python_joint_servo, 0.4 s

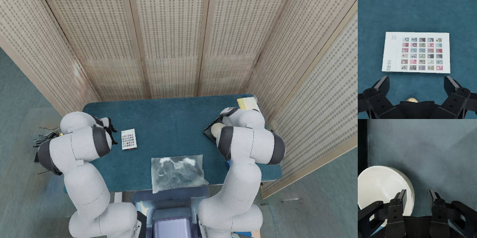R joints -7 20 -12 -131 40 152 -57, 518 -413 70, 17 19 -97, -63 -73 -25, 36. L joints 6 23 13 -126 -46 134 87, 517 355 74, 8 -44 -90, -98 -22 2, 85. Camera -80 -40 1192, 55 -2 -84, -4 -100 0
right.servo_j([-0.119, 0.356, -0.201, -2.290, 0.690, 2.659, -0.994])
right.gripper.move(0.036)
left.servo_j([0.108, 0.399, 0.231, -2.196, -0.799, 2.336, 1.525])
left.gripper.move(0.085)

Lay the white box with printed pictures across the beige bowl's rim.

right.servo_j([0.047, 0.137, -0.213, -2.393, 0.485, 2.566, -0.532])
right.gripper.move(0.085)
left.servo_j([0.106, 0.376, 0.228, -2.214, -0.803, 2.349, 1.533])
